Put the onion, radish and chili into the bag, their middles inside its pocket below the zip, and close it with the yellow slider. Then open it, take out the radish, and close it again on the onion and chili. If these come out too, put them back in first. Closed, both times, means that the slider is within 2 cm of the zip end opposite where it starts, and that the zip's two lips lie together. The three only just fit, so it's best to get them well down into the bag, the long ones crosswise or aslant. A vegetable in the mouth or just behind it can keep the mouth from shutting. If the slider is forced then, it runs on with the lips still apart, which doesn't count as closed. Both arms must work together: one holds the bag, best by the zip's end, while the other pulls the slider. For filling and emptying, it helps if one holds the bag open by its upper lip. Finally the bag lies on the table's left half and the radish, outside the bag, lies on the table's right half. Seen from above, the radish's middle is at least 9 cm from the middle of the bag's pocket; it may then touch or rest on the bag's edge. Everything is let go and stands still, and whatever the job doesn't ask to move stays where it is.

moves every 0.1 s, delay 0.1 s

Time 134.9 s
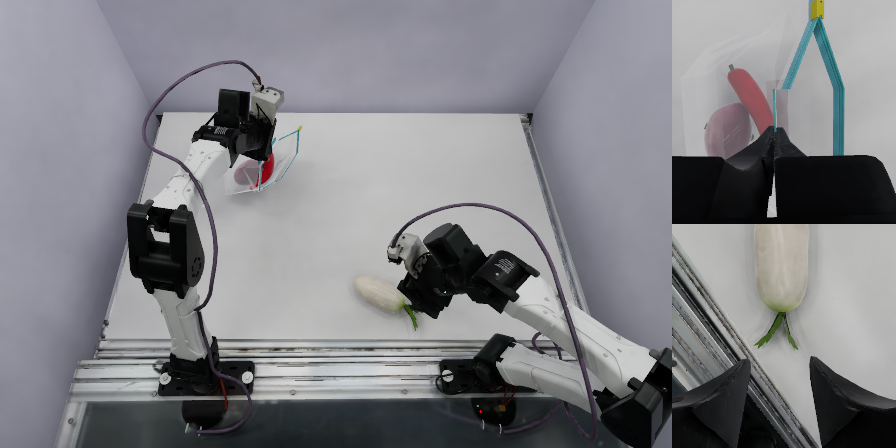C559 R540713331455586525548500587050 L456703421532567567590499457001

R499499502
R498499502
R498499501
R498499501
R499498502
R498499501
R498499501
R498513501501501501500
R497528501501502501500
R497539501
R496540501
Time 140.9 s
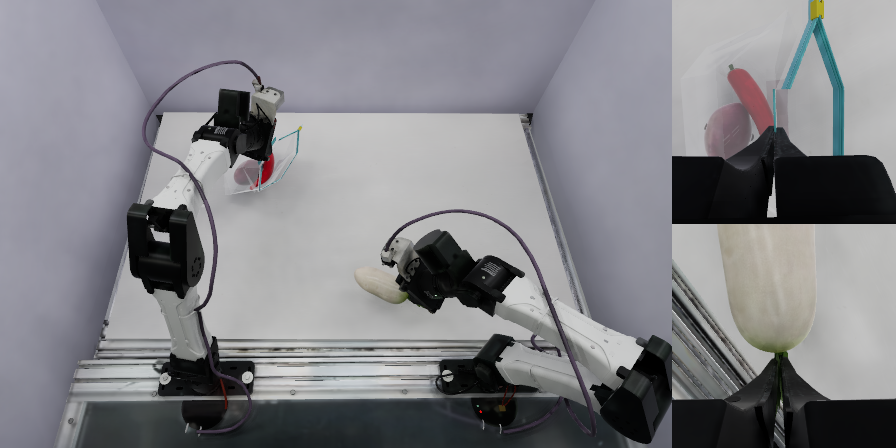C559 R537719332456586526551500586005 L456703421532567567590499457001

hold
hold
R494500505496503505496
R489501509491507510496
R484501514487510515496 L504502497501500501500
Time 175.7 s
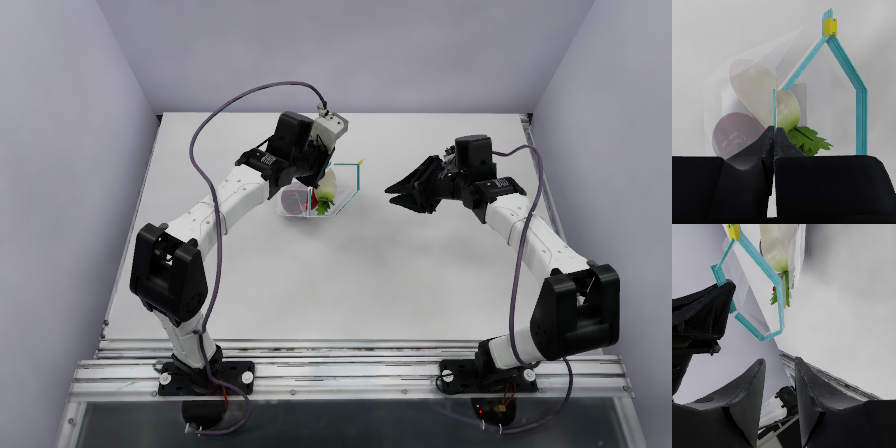C559 R526691381432558546544582463026 L489696399547565560577502437001

R513506490479505493500 L501475472500514490500
R510513495479504493500 L501478475500513491500
R507517499480503493500 L499482477500511492500
R507515500481502493500 L497488481500508494500
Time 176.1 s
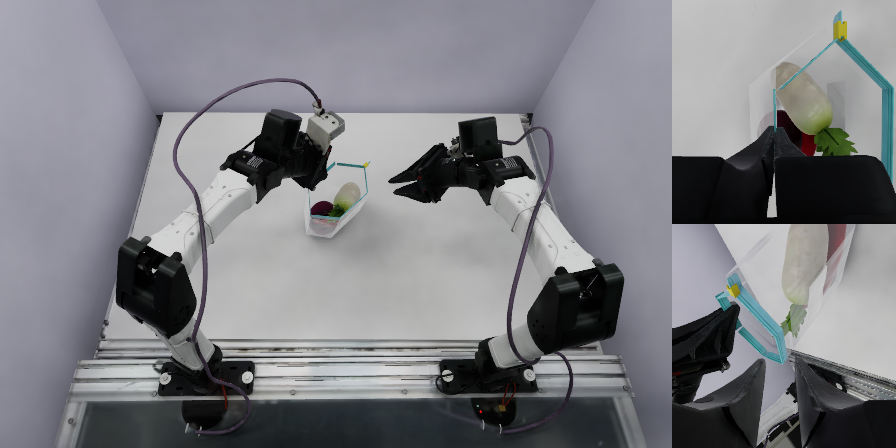C559 R527685383436564543546576455026 L491689393560559554569496428001

R505512500483502493500 L496492485500506496500
R503510499484501493500 L495495489499504497500
R503510498484501493500 L494497492499503498500
R503511499483501493500 L493499493
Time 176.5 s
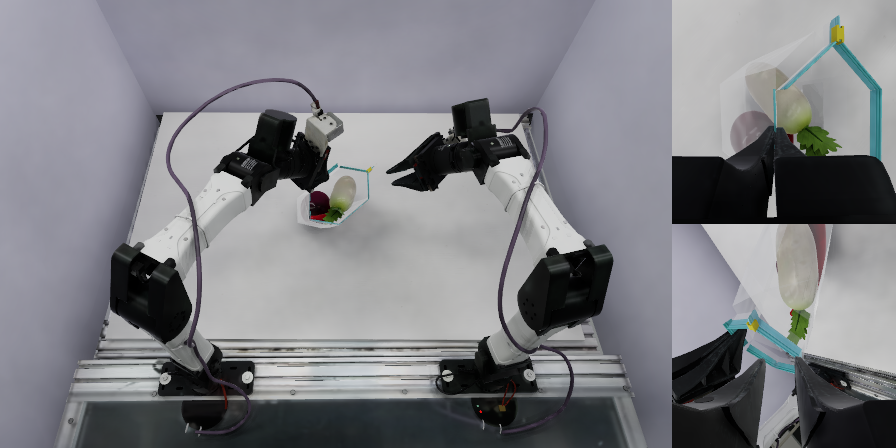C559 R526682387439569539549572450026 L492687390565557551565493424001

R504512499483501493500 L493499494499501501500
R504512498483501493500 L494502494499501503500
R504511497483500493500 L494505494498500506500
R506513493484500494500 L495503495499500505500
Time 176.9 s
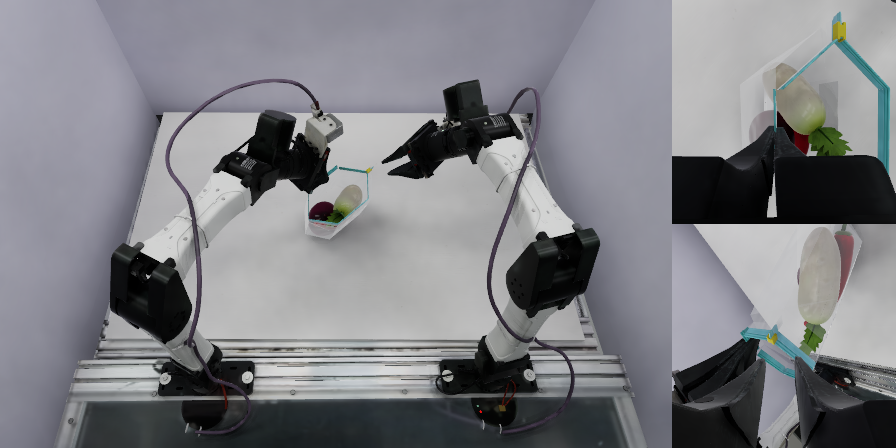C559 R523679392441573535551567446026 L492688389565558549564492424001

R507514492484501494500 L497504497498499507500
R508516491484501494500 L498503500498499508500
R507513493485501494500 L500504500498499509500
R507514492487500495500 L501506501499499507500
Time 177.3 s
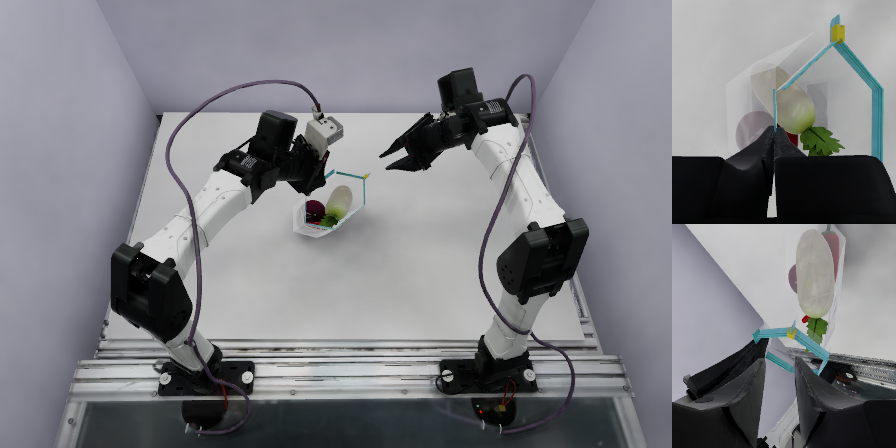C559 R522678394443576532553564444026 L491689388562562548565494424001

R508515491486500495500 L500511499497499508500
R508515490486500495500 L499511500497499509500
R507513493486501495500 L500511500497499510500
R507514493487500495500 L501510500497499510500
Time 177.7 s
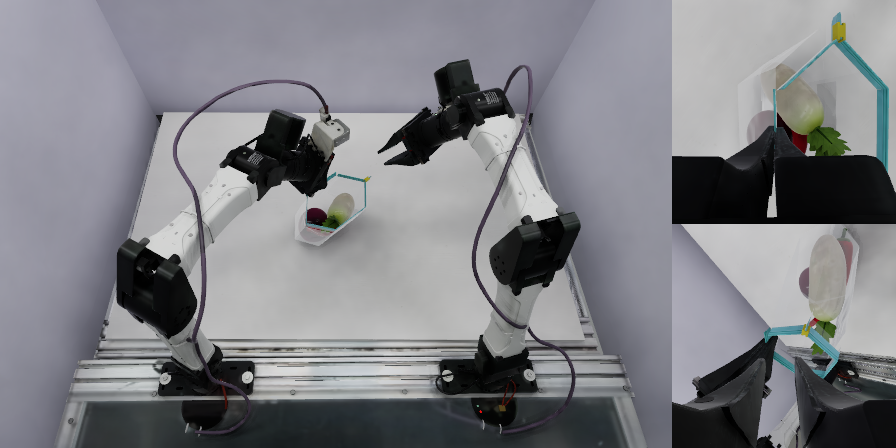C559 R521677396444577530554561442026 L492691388557568546565496424001

R508516490487500495500 L499508500498499507500
R509517488487501495500 L497505501499499505500
R510518487488501496500 L497503502500499503500
R510517488489501496500 L498502502
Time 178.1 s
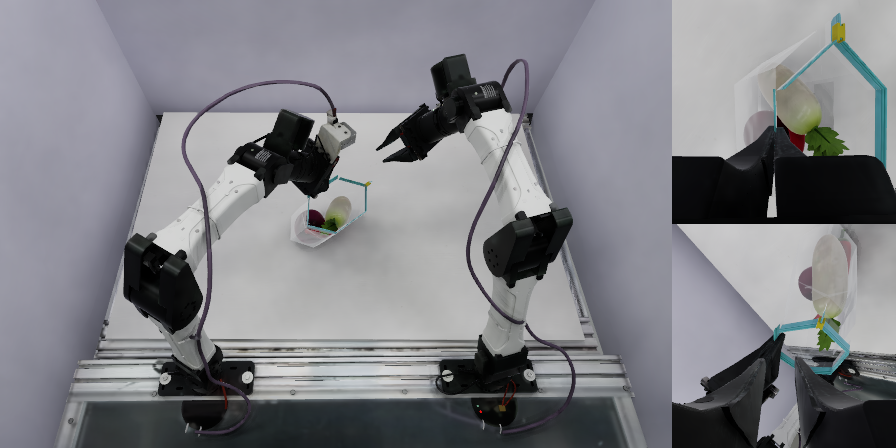C559 R521676396445579528555559441026 L492693387555571544565498424001

R509516489490500497500 L498501502
R510516489490500497500 L498501502
R509515490490501497500 L499501502
R507513492492500497500
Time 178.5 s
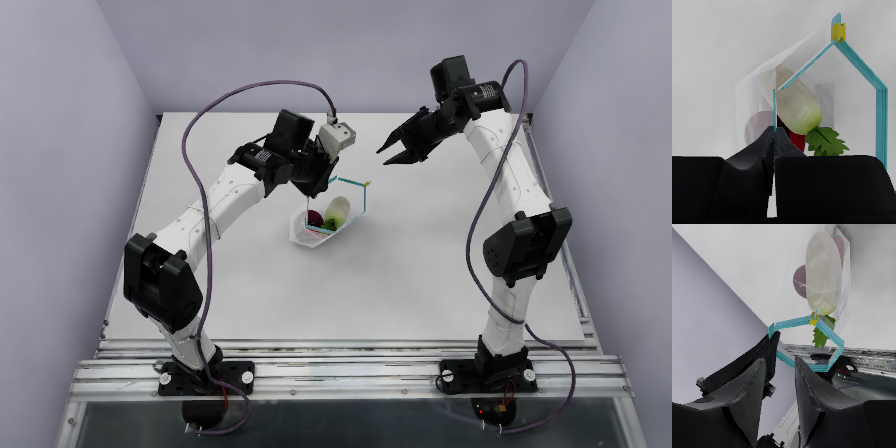C559 R521678395446580525555557439026 L491693387553572545565498424001

R505510494494500498500
R504506497497500499500
R503502499
R503500500
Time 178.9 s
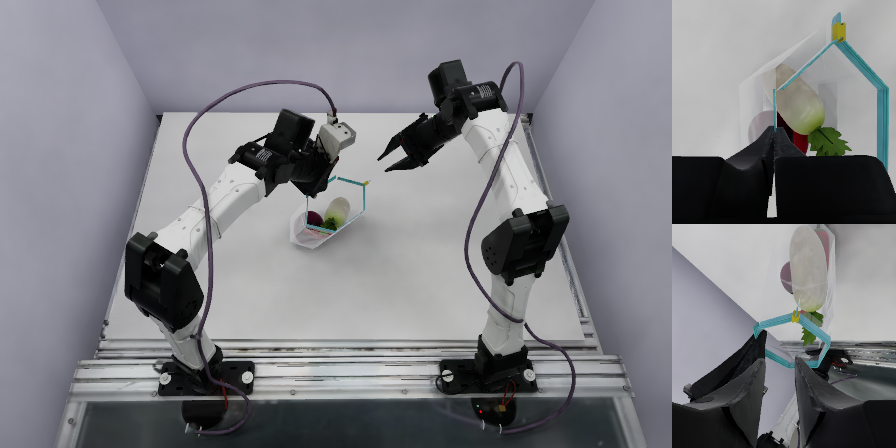C559 R522681393447583520557551435026 L491693388553572545566499425001

hold
R500498500
R499496500
R499496501
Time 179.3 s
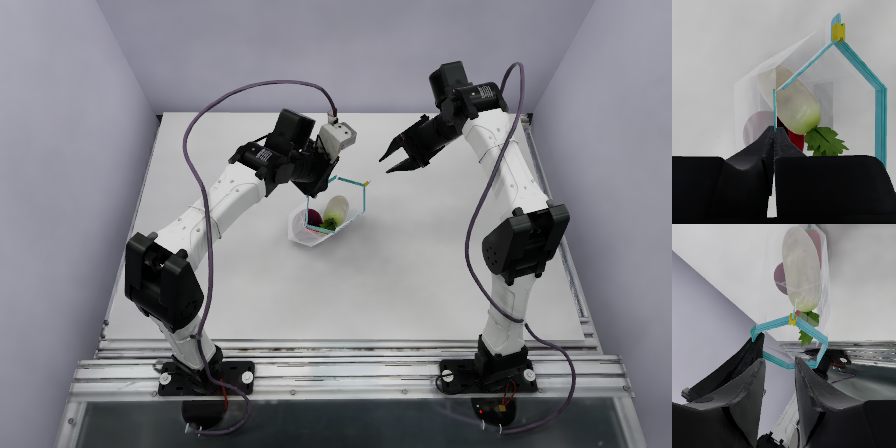C559 R523682393448583519557550435026 L491693388553572545566499425001

R499496501
R499496501
R499496501
R499496501
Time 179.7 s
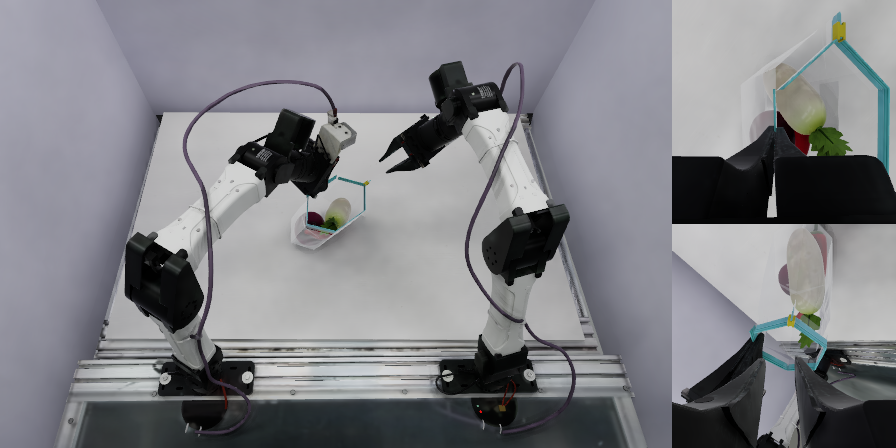C559 R523682393448583519557550435026 L491693388553572545566499425001

R499496501
R499496501
R499496500
R499496500
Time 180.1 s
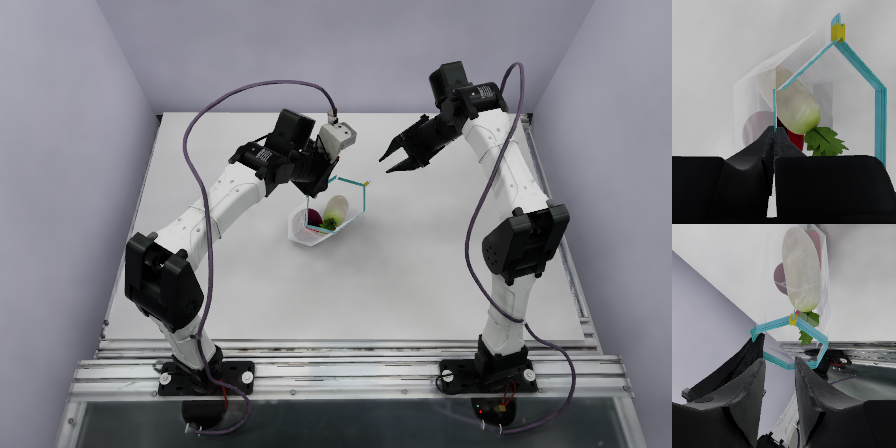C559 R523682393448583519557551435026 L491693388553572545566499425001

R499497500
R500497499
R500497499
R500497499
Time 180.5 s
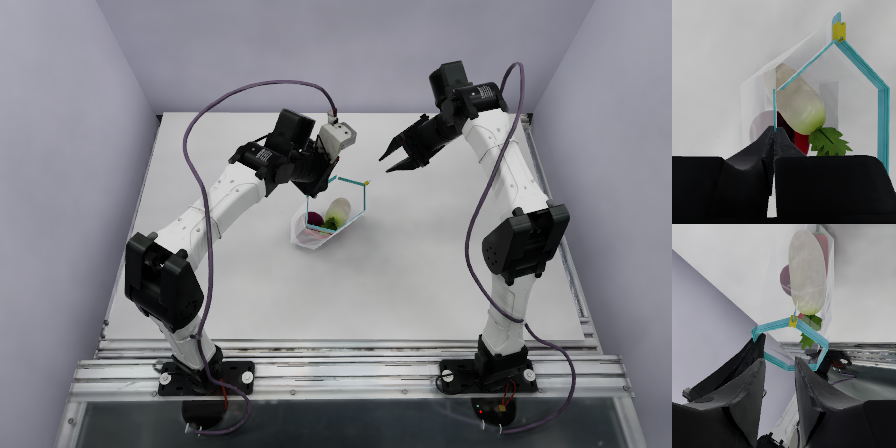C559 R523681393448583520556551435026 L491693388553572545566499425001

hold
hold
hold
hold
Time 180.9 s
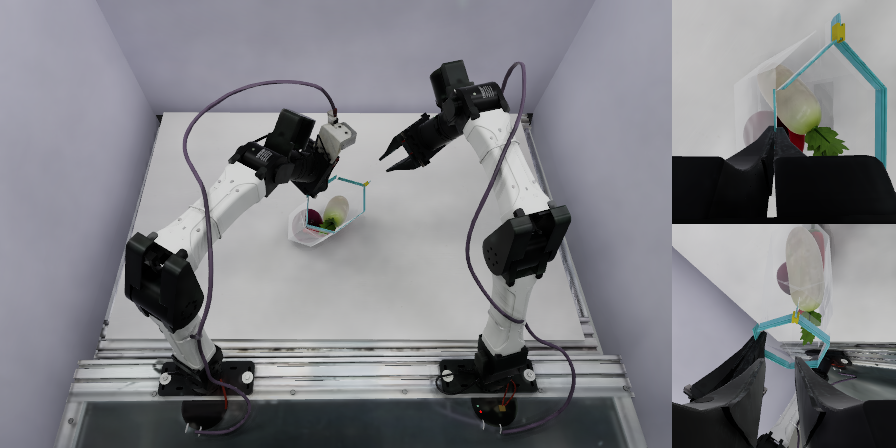C559 R523681393447583520556552436026 L491693388553572545566499425001

hold
hold
hold
hold
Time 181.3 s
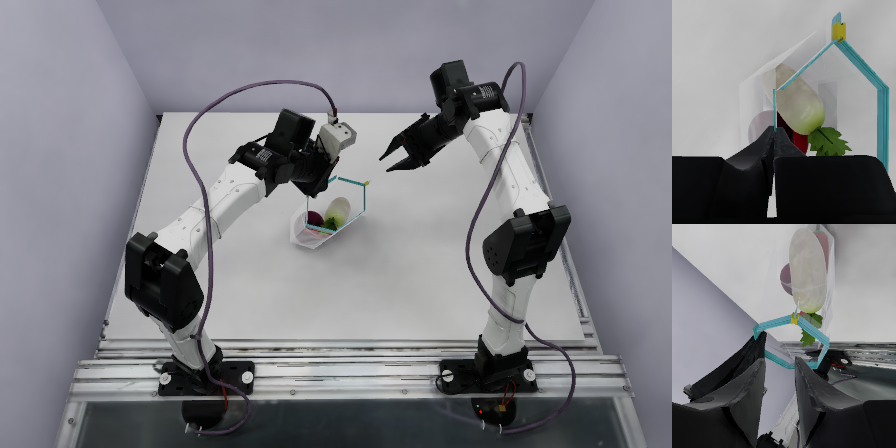C559 R523681393447583520556552436026 L491693388553572545566499425001

hold
hold
hold
hold
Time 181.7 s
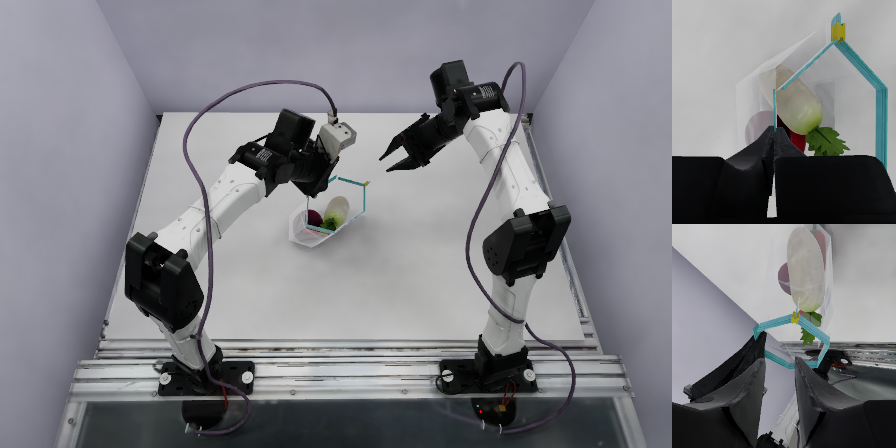C559 R523681393447583520556552436026 L491693388553572545566499425001

hold
hold
hold
hold
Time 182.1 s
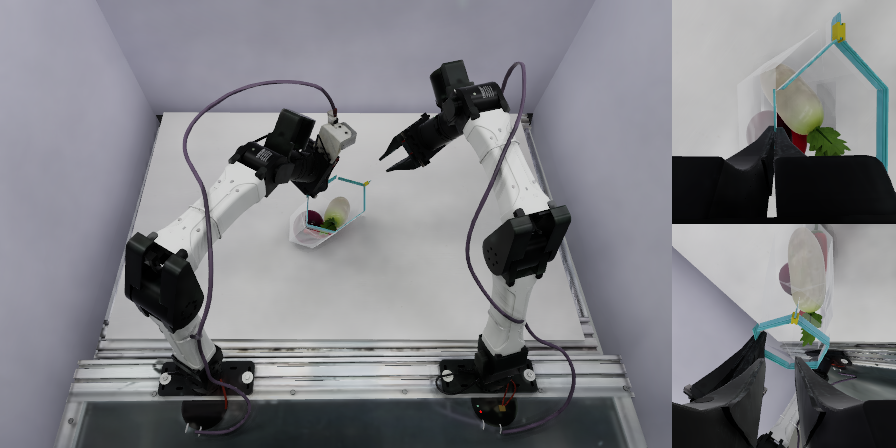C559 R523681393447583520556552436026 L491693388553572545566499425001

hold
hold
hold
hold
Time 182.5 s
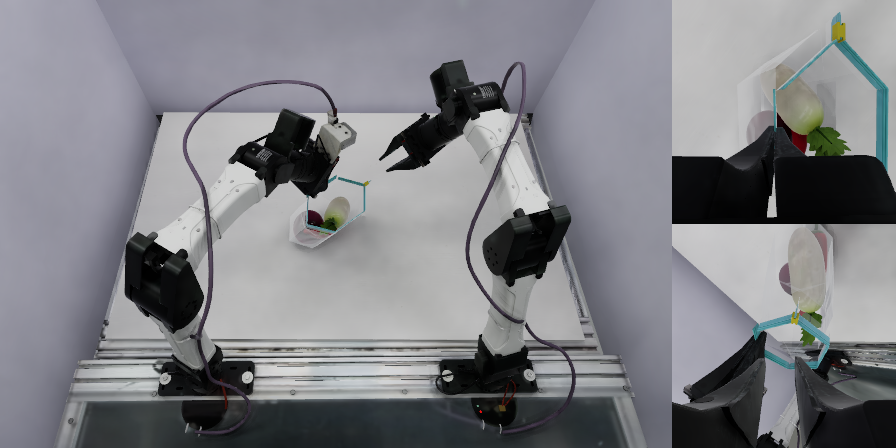C559 R523681393447583520556552436026 L491693388553572545566499425001

hold
hold
hold
hold
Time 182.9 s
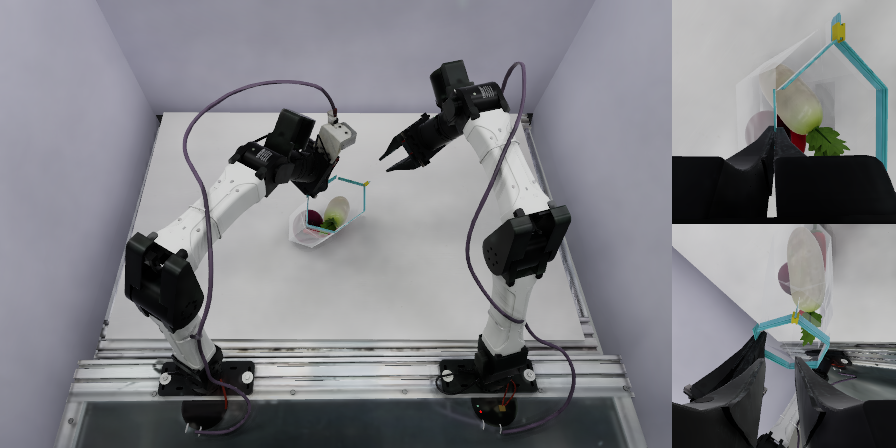C559 R523681393447583520556552436026 L491693388553572545566499425001

hold
hold
hold
hold
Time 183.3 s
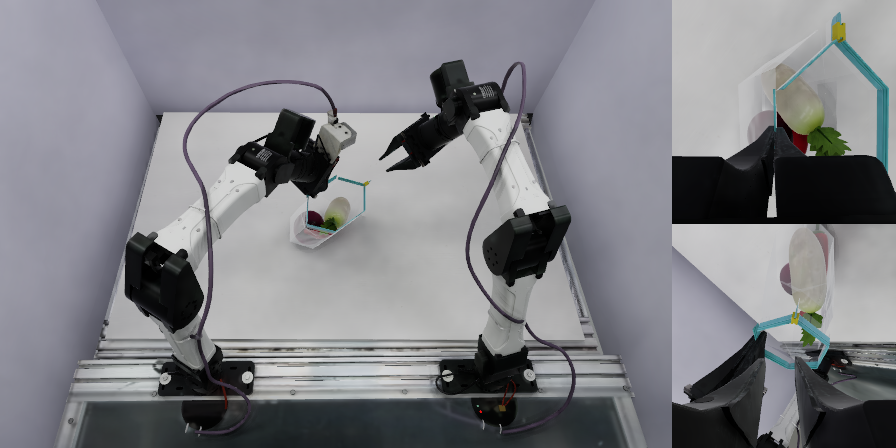C559 R523680393447583520556552436026 L491693388553572545566499425001

hold
hold
hold
hold
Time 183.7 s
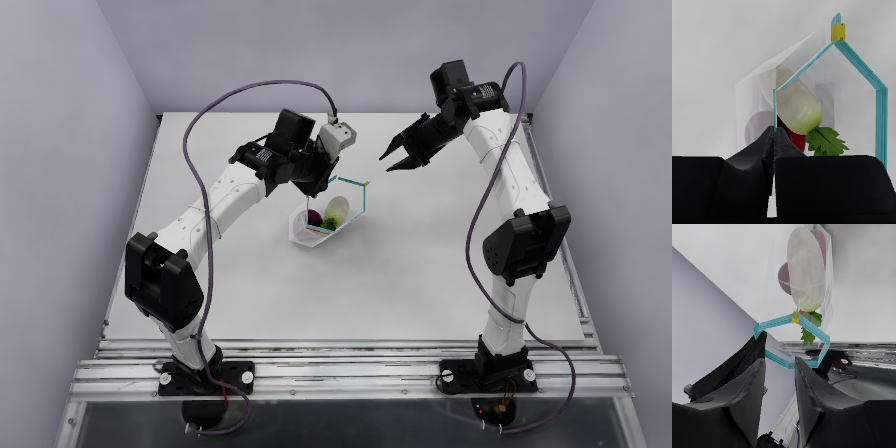C559 R523680393447583520556552436026 L491693388553572545566499425001

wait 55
L492499508499497500500
L484498517499494500500
L476497524499492499500
L470497527498490499500
L466498527497489499500
L469498526497489499500
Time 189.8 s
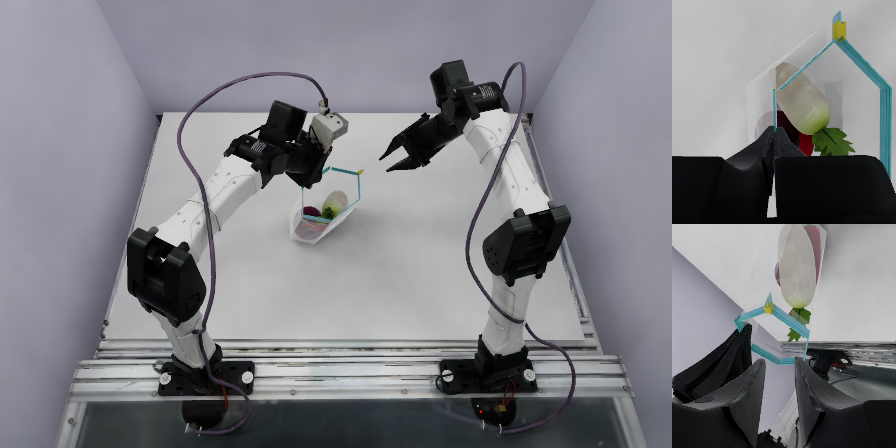C559 R523680393447583520556552436026 L485692396550571550571499430001

L470499524497490499500
L470499523496490499500
R500502500502499500500 L469499523496490498500
R500504500504498500500 L469499523496490498500
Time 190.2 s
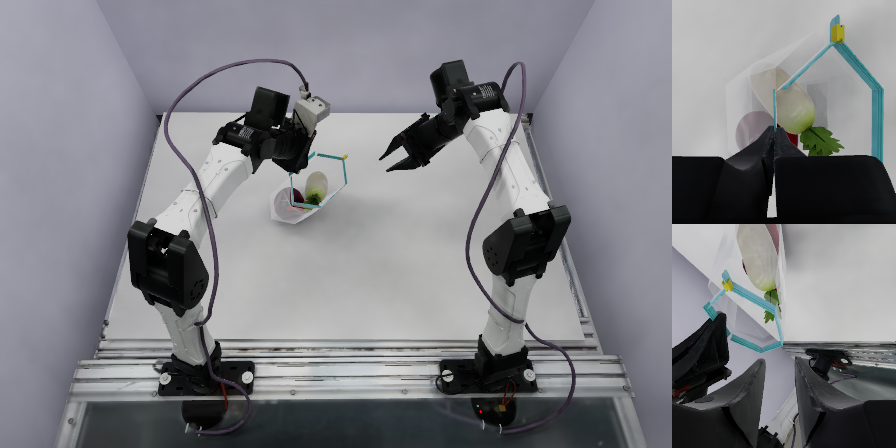C559 R523680393447583520556552436026 L478691404546571554578498437001

R500509499508495501500 L470499522496490498500
R501512498512493502500 L470499522496490498500
R501509497520489503500 L472501521496490499500
R501503499527487505500 L472502519496490499500
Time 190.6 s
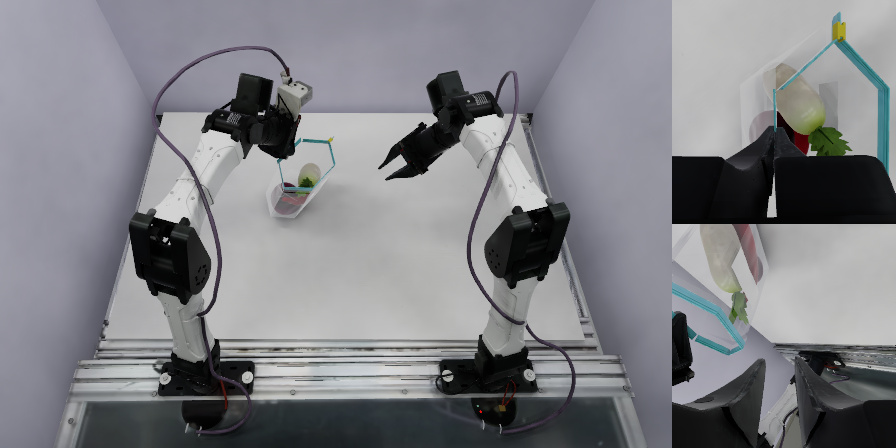C559 R523688391447583517559550437026 L471690412543570557582496443001

R500501502532485506500 L479509512496492500500
R500503505534485506500 L485514506497493501500
R500506507535485506500 L494521498498495503500
R500508508535484506500 L500526495500496504500
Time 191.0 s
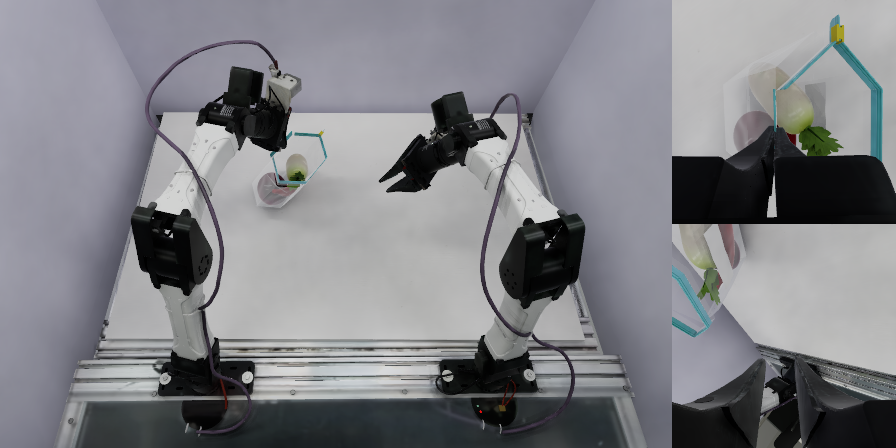C559 R524695388441576526564564457026 L467691416540571558586494449001

R500507508535484506500 L508530490501496506500
R499505508536484506500 L514525486504497508500
R499504507536484506500 L519518483506497509500
R498504506536484506500 L518515483507496510499
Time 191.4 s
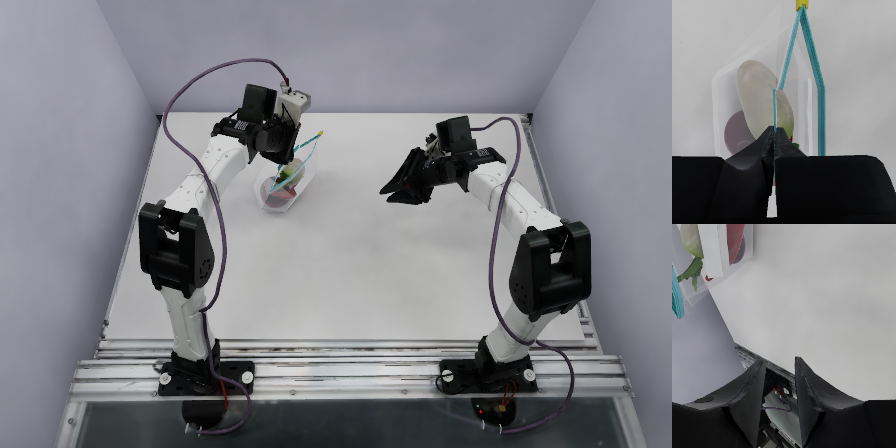C559 R524703387433567533565574481026 L473701413537573558585499447002

R496503505536485506500 L515518485507494511499
R494504505536486506500 L514521486506494511499
R489505503535489506500 L511524486506494511499
R485505503535491506500 L507526486505493511499
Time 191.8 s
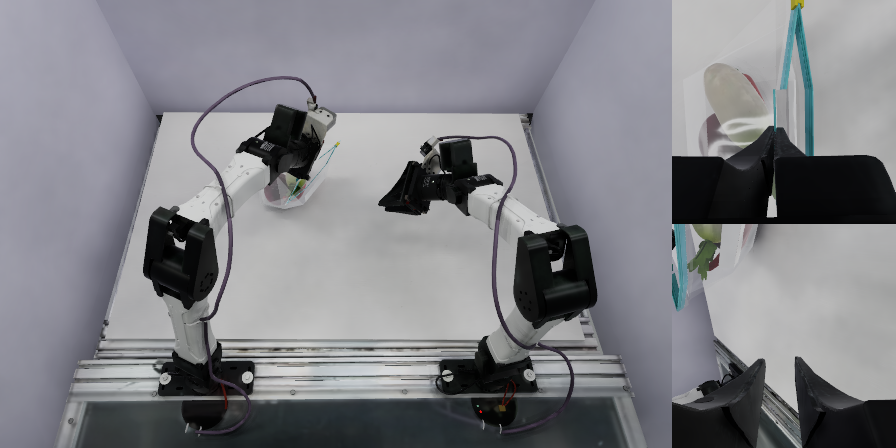C559 R524710386427557537563578503026 L482706409534571562584507446002

R480505502534493507500 L502526488504493510499
R476504502534494507500 L501522491504492508499
R480495504528496506500 L496514496504493505499
R482497506526498506500 L495516497503493504499
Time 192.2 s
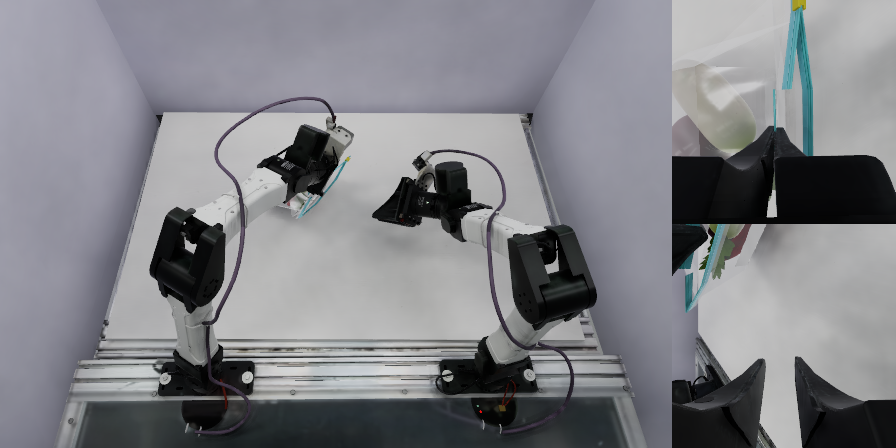C559 R519718383421544543557578526026 L488713404528571565584515447001

R485500507523500505500 L494517497502494504499
R486506505521501504500 L495519496501495504499
R490504503516501503500 L495517495500496504499
R492498505516502503500 L495518495500496504499
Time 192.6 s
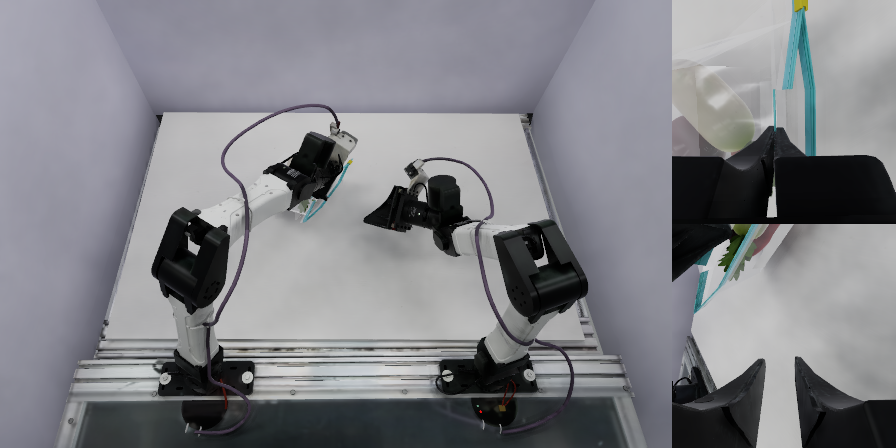C559 R515721383419536546554576536026 L489715404526570567584517449001

R493495506515502503500 L494518496500495504499
R493498504514502503500 L494520496499495504499
R493502501512502503500 L494520495499496504499
R495502501511502502500 L493520495499496504499
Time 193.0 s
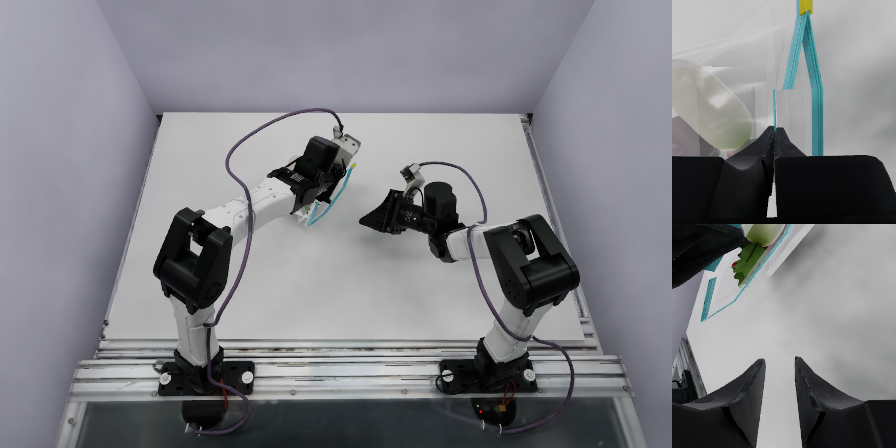C559 R512722383418530548552574543026 L490716403526569568584518449001

R495500501511502502500 L492520495499496505499
R495498502512502503500 L492519495498496505499
R496497501510502502500 L491518496498496504499
R498497501508503502500 L490516496498496504499
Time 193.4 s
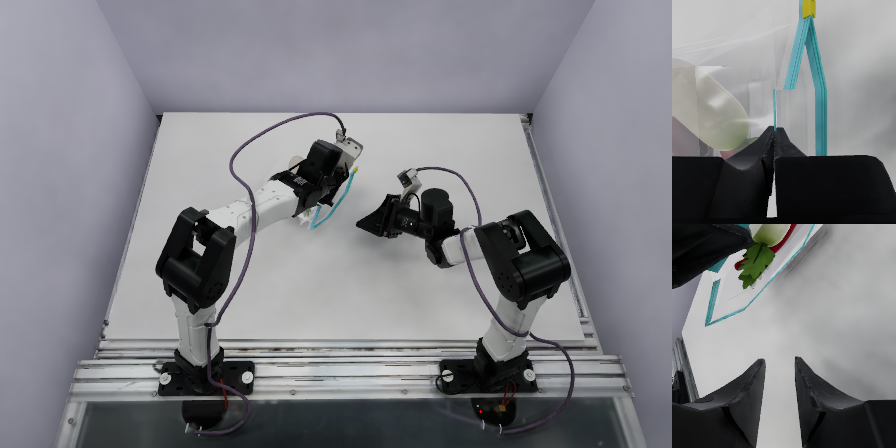C559 R511725383417526550551572547026 L492718403526569568584518449001

R500494502507503501500 L489514497499496504499
R501493502507503501500 L489514497499496504499
R501495501505502501500 L489514497499496504499
R501495500505502501500 L489513496498496504499
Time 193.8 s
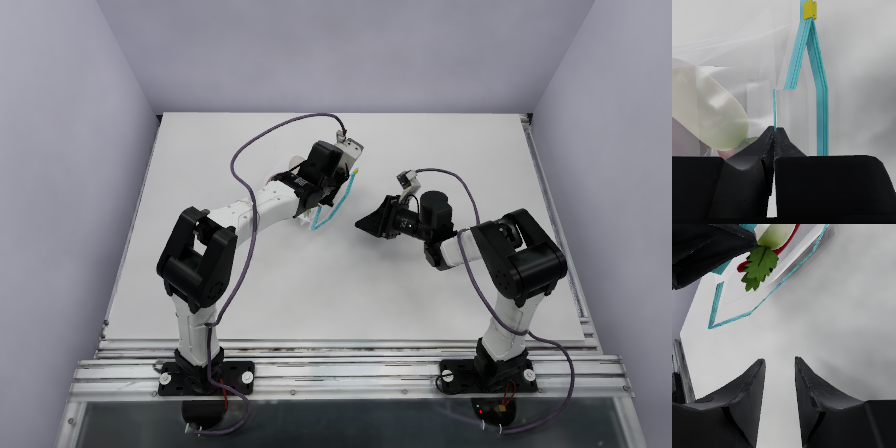C559 R510725383418525551551571548026 L491719403525569568584519450001

R500495500504502501500 L490512496498496504499
R500495501504501501500 L493508498499497503499
R500495501503501501500 L495505498
R500496501 L498503498
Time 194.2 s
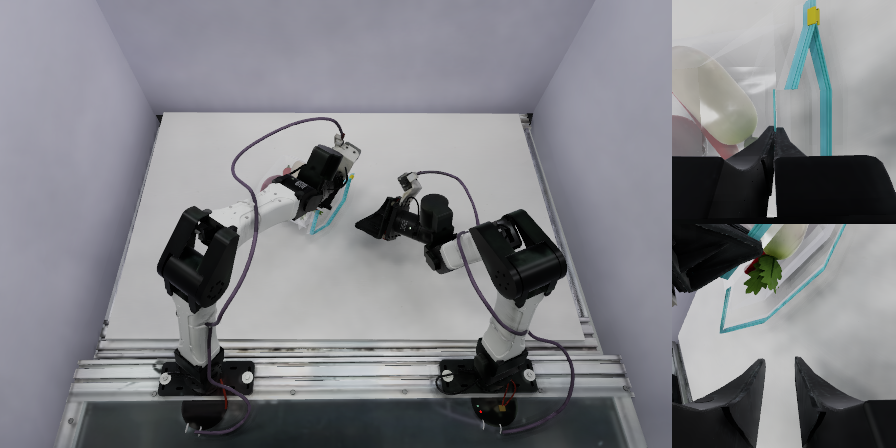C559 R510724383418523552551570550026 L489721402521570568585521452001

L500500499
hold
hold
hold
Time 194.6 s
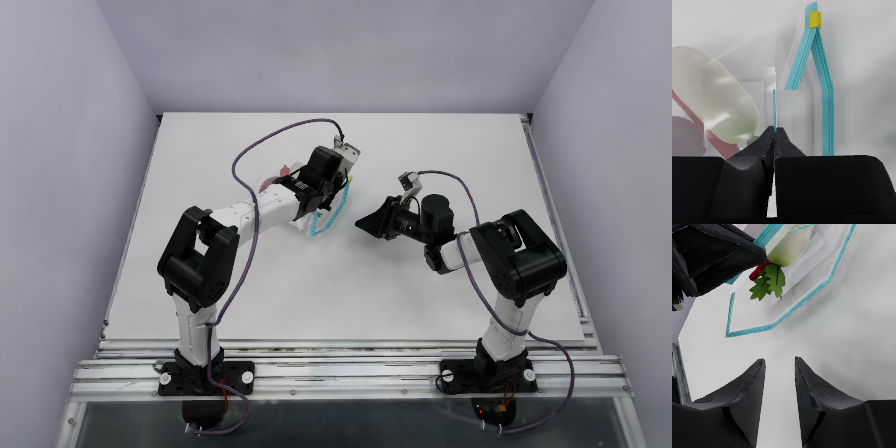C559 R510724383418522553551570550026 L489722402520570568585522453001

hold
R497501506493502504500 L501499499499501499499
R493502512486505508500
R490502518481507511490 L500498499498501498500
R487503524477509513490 L500498500
R486503525476510514486 L500498500
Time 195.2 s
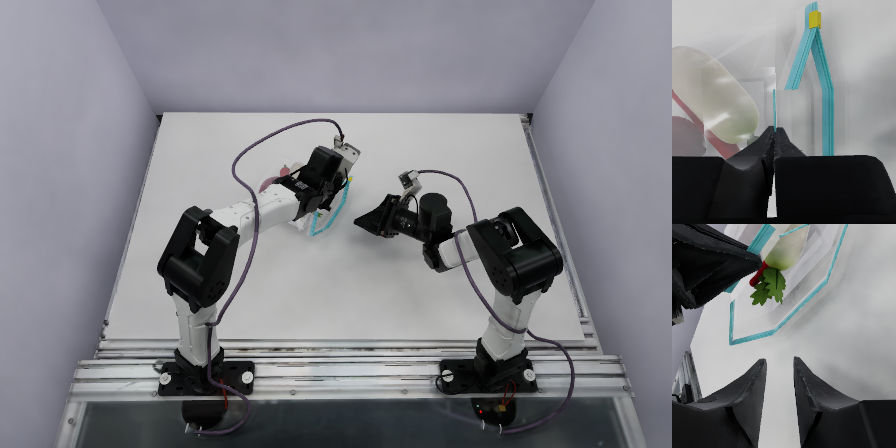C559 R509724385419522554548577541020 L489722402520571568585521453001

R486504524474510515492 L501497500499500497500
R486506523474510514491 L501496500499500497500
R485508524474510514500 L501495501499501496500
R482508524478510512494 L502495501499501497500
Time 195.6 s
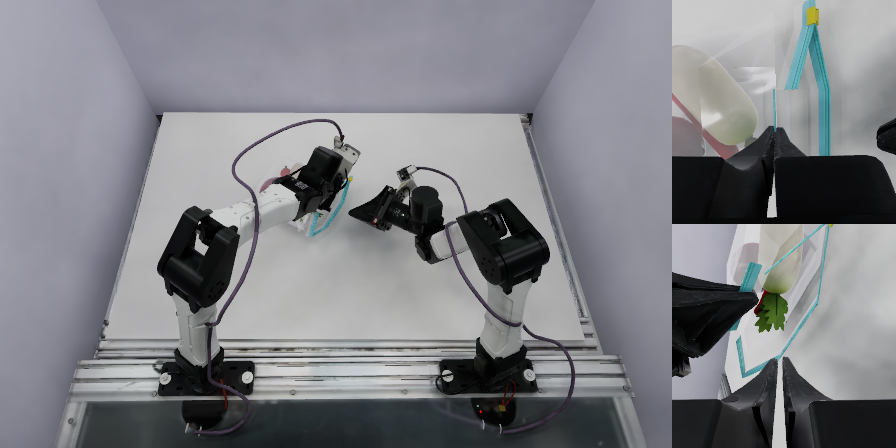C559 R504724392421523557539590518002 L489722401521571567585520452001

R480509524481509510500 L501494501
R477511524485509508500 L500494503
R475511524488508506500 L500493503
R474511524491508504500 L500493504
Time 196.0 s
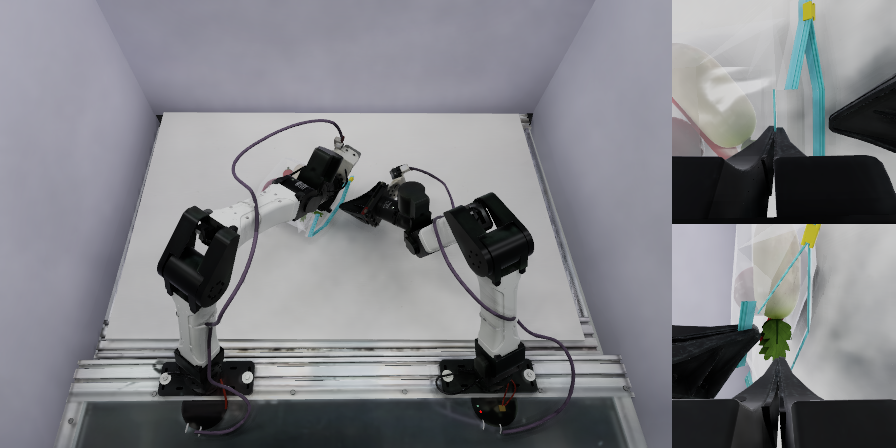C559 R499726397422523559532595504000 L490723400522572565585518451001

R475511523493507503500 L500493504
R477510521494506502500 L500494503
R478511520495505501500 L500495503
R480511517495505500500 L500496502
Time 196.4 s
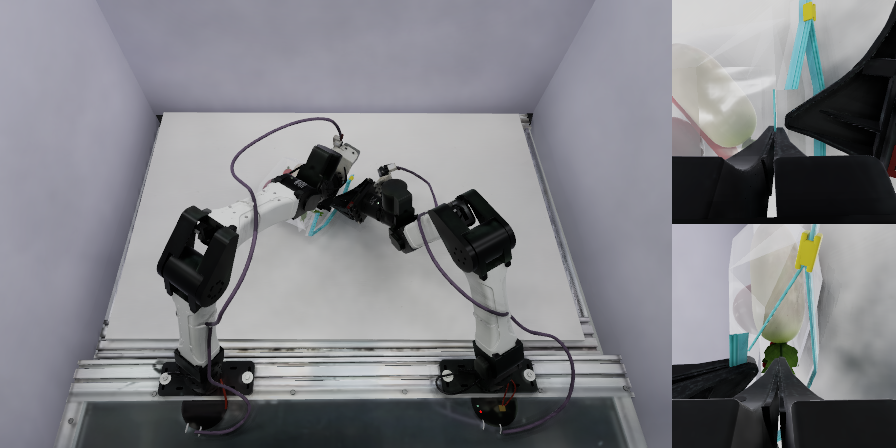C559 R490728402424523561528596498000 L490722401523572565585517451001

R482511514496504500500 L500496502
R488511510496504499500 L500496501
R490512508495503499500 L500497501
R490512508496503499500 L500498500
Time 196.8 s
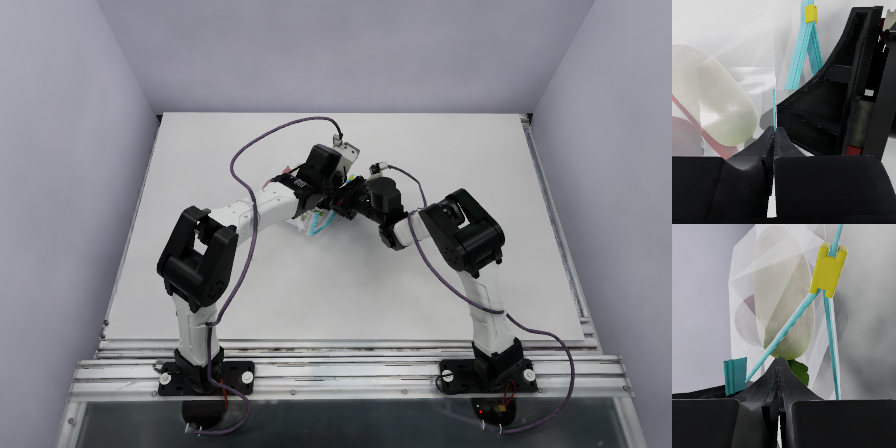C559 R485728405426523563527596497000 L489722401523572566586518451001

R490511507496502499500 L500498500
R489510506497502499500 L501498499
R489509505497502498500 L502499499
R490509505497502498500 L502499499
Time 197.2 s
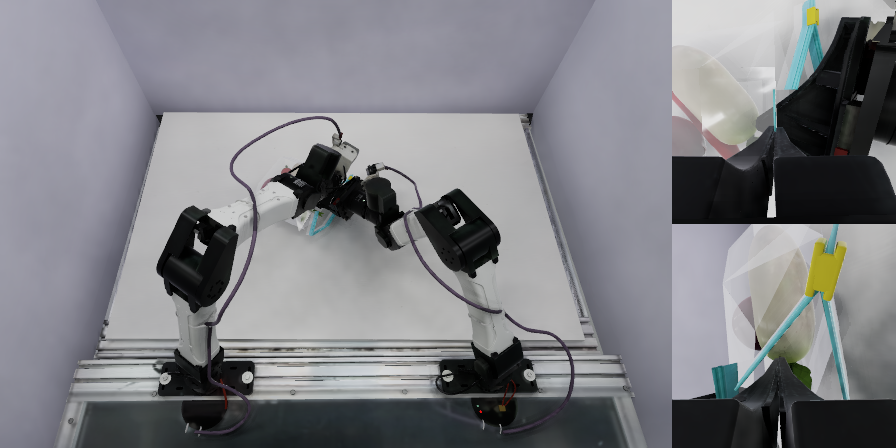C559 R483729405426524563527596496000 L489721402522572566586518452001

R491507506498502499500 L502499499
R492506507 L502499499
R494505507 L502500499
R495504507
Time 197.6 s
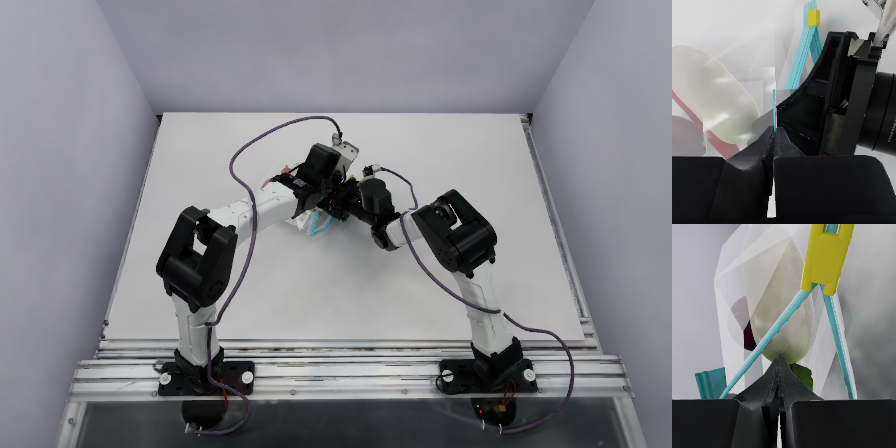C559 R481730405427525564528596495000 L489721402522571567586518452001

R496504506
R496504506
R496504506
R496504506
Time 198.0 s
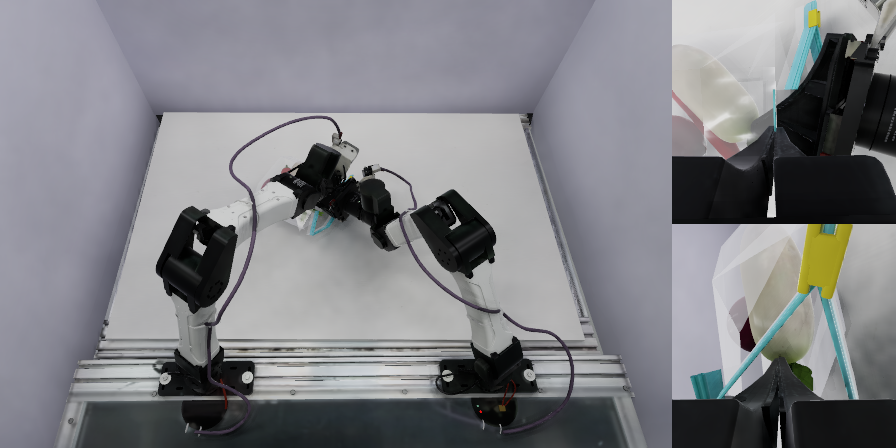C559 R481730405427525564528596494000 L489721402522571567586518452001

R497503505 L501501499
R499503503 L500502498
R501502502 L501502497
R501502502 L501502497
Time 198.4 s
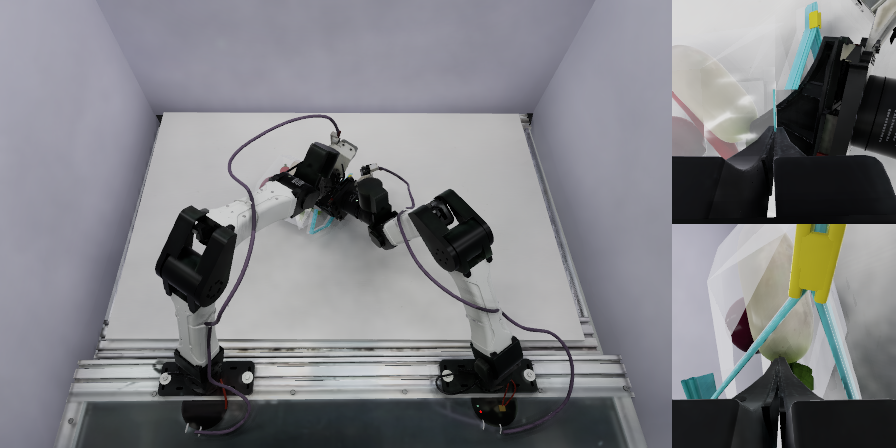C559 R480731406427525564528596494000 L488720403522571567586518453001

R501502502 L501503497
R501502502 L501502497
R501502501 L501502497
R501501501 L501503497
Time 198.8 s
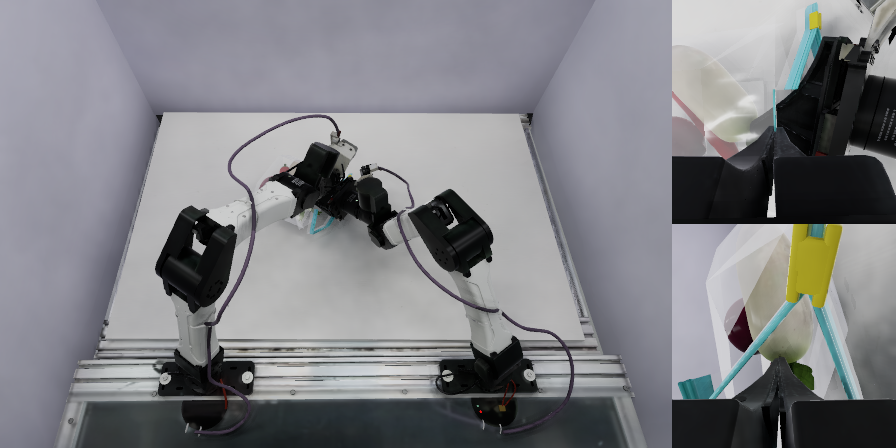C559 R479731406427525564528596494000 L488720403522570567586518453001

L501502497
L501502497
R507501502498503500500 L501502497
R512502504496506500500 L501502497
R512502507495508499500 L501502497
R511503509495508499500 L501502497
R506503506495506498500 L501502497
R502501505496505498500 L501502497
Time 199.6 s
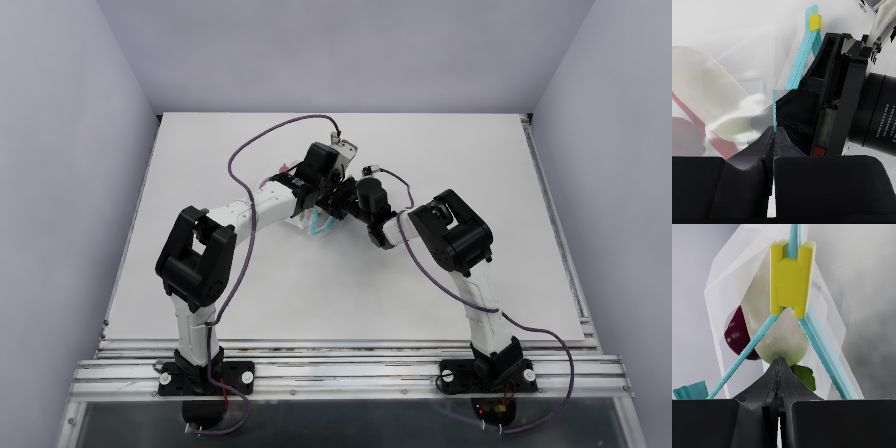C559 R480732407430527566527596490000 L488720403522570567586519453001

R501500504497504498500 L501502497
R499499504498504499500 L501502497
R498498506499504499500 L502502497
R498497506499503499500 L502502497
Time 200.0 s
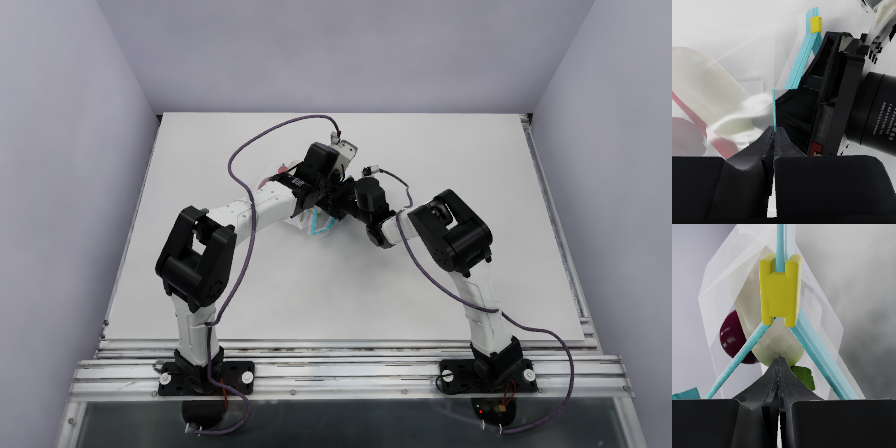C559 R480733408432530566529595486000 L488721403521571568586520453001

R497496505 L502502498
R497496505 L503501498
R498495505 L504501497
R498495504 L504501497
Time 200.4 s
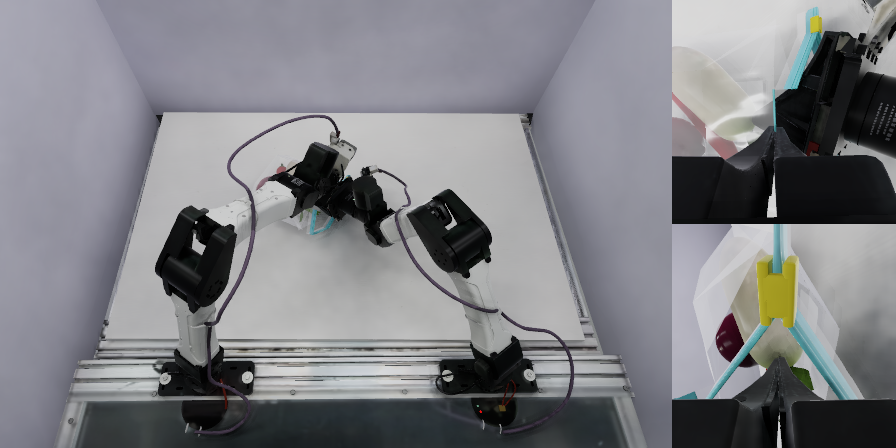C559 R479734408433532567530594484000 L487721403521571568586520453001

R498494504 L505501497
R498494504 L504501498
R498494504 L504500498
R498493504 L504500498
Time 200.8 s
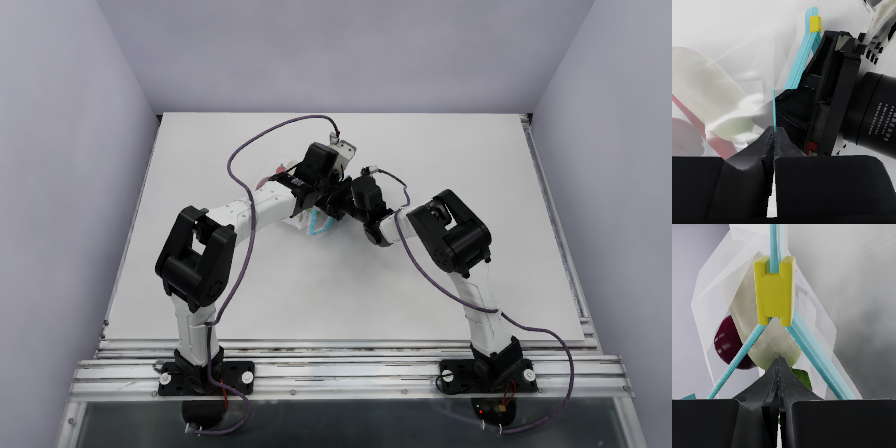C559 R479734408433533567530594484000 L487721403520571567586520453002

R498493503 L505500498
R498493503 L505500498
R498493503 L505500498
R498493503 L505500498
R498493503 L504500498
R498493503 L505500498
R498493503 L505500498
R498493503 L505500498
R498493503 L504500498
R504493501502500502500 L505500498
R510494497503500503500 L505500498
R517494494503499503500 L505500498
R523493489503497503500 L504500498
R529490485503495503500 L503499500
R535485483503494503500 L500498503
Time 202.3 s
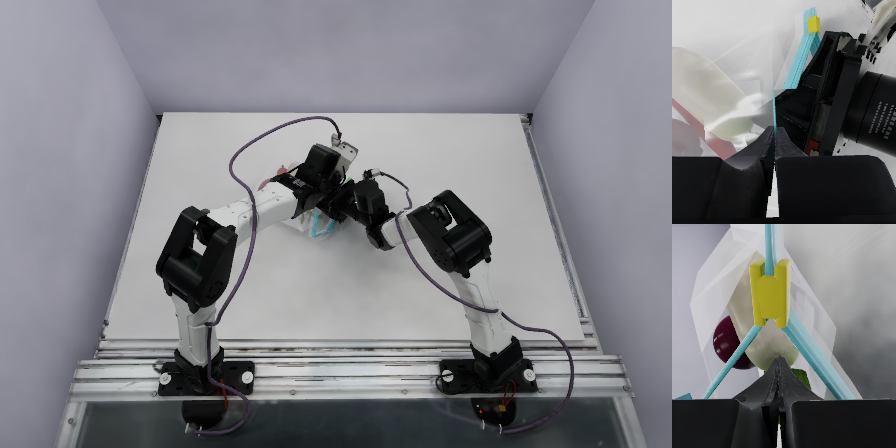C559 R481735406433531567529594485000 L489721401522572566586518452002

R540482482503493502500 L495498505
R542482481502492502500 L491498507502498502498
R544482478501490501500 L489498508504497504498
R544480476501489502500 L488498509505496506498
